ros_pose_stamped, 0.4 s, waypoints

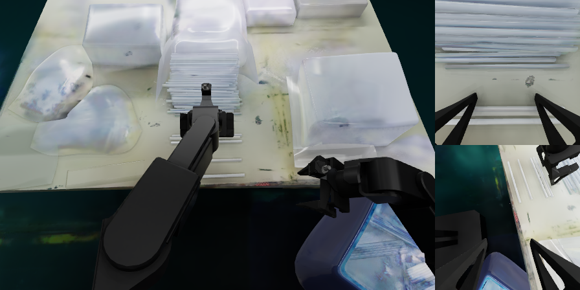R 486 -86 714, 12 63 -77, 98 -19 0, 74. L 699 137 626, 37 0 -93, 0 -100 0, 100. Camera 331 123 1280, 43 -2 -90, -2 -100 2
right_pose: {position: {x: 0.4860, y: -0.0858, z: 0.7138}, orientation: {x: -0.725, y: -0.600, z: -0.260, w: 0.217}}
right_gripper: {position: 0.0742}
left_pose: {position: {x: 0.6988, y: 0.1368, z: 0.6260}, orientation: {x: 0.982, y: 0.002, z: 0.191, w: 0.002}}
left_gripper: {position: 0.0997}

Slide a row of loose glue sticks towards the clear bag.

right_pose: {position: {x: 0.4860, y: -0.0860, z: 0.7136}, orientation: {x: -0.725, y: -0.600, z: -0.260, w: 0.217}}
right_gripper: {position: 0.0746}
left_pose: {position: {x: 0.6842, y: 0.1397, z: 0.6126}, orientation: {x: 0.989, y: 0.004, z: 0.150, w: 0.000}}
left_gripper: {position: 0.0999}
